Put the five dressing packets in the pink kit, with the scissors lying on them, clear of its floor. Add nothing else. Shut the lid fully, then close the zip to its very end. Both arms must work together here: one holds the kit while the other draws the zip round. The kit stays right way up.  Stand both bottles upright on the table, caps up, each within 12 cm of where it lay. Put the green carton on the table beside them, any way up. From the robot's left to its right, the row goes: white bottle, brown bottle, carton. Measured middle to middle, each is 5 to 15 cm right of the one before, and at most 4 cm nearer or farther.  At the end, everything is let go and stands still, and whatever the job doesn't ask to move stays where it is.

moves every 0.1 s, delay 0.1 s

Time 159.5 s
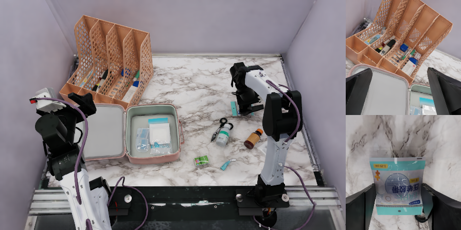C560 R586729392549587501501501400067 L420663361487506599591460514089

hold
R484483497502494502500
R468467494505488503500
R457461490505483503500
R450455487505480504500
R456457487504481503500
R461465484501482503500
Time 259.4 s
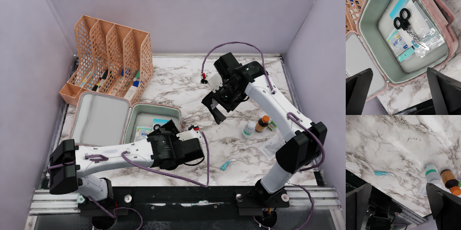C560 R548692363482597516568500573086 L489698339500573569558556441088

L472493518485492497500
L471492516485492496500
L471491513486493495500
L471491511486493494500
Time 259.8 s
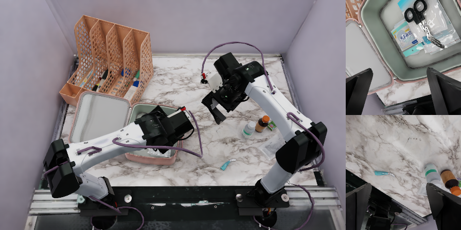C560 R548692363482597516568500573086 L480697347493581559568547443088

L472492510486493493500
L472493508486493493500
R489505495500507499494 L472493507486494492500
R479509490500514498494 L473493505487494492500
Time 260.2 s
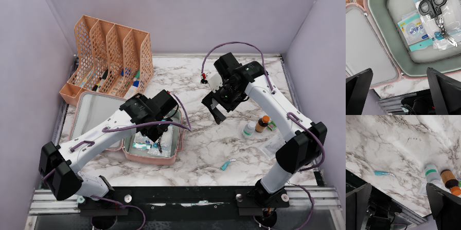C560 R548692363482597516569500572085 L470695353492587549578536448088

R470514486500521497487 L473493503487494491500
R465518483500525497491 L474493502487494491500
R466520486500528497485 L474494501487495490500
R467521488501531497490 L475495500487495490500
